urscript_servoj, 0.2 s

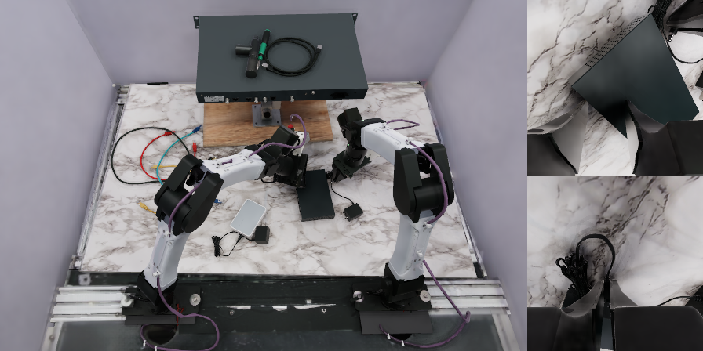R joints 12 115 79 -49 6 68, 363 -211 23, 9 -7 -99, -84 -54 -4, 7. L joints -42 122 84 -13 14 -23, 342 -75 34, 28 -57 -77, -48 -78 40, 40. Camera -156 40 965, 49 -1 -87, -2 -100 0
servoj([0.2029, 2.0090, 1.3851, -0.8569, 0.1029, 1.1917]) # right
rq_move(234) # right
servoj([-0.7379, 2.1338, 1.4633, -0.2308, 0.2492, -0.3981]) # left
rq_move(142) # left

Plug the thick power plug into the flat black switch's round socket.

servoj([0.2035, 2.0194, 1.4116, -0.8427, 0.0987, 1.1752]) # right
rq_move(255) # right
servoj([-0.7377, 2.1418, 1.4506, -0.2476, 0.2477, -0.3962]) # left
rq_move(140) # left
